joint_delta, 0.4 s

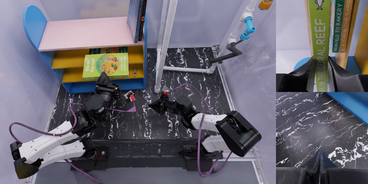R joints 36 76 17 49 -28 8, 230 -31 120, 42 89 -17, 87 -44 -22, 0. L joints -58 46 45 -1 -47 90, 254 175 364, 98 -20 -1, -1 2 -100, 22. Camera -181 18 963, 51 2 -86, 0 -100 -3

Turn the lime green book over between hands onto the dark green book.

L613549511550611504478
